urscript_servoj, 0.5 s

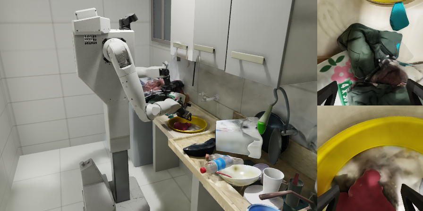R joints -17 -13 44 76 -40 -38 -26, 618 19 -23, 61 18 -77, 29 -96 1, 80. L joints 22 45 -37 -105 -43 44 79, 553 238 151, 26 0 -97, -96 -13 -26, 89. Torso joints -87. Base. Head 0 57. Camera -321 -1676 799, 35 87 -34, 93 -37 0
servoj([-0.2979, -0.2190, 0.7609, 1.3246, -0.7050, -0.6572, -0.4541]) # right
rq_move(29) # right
servoj([0.3900, 0.7874, -0.6499, -1.8314, -0.7531, 0.7708, 1.3848]) # left
rq_move(3) # left
set_torso([-0.087])
set_base([0.000, 0.000, 0.0000])
set_head([0.0000, 1.0033])

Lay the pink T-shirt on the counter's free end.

servoj([-0.3702, -0.1733, 0.8061, 1.1235, -0.7249, -0.6131, -0.3999]) # right
rq_move(31) # right
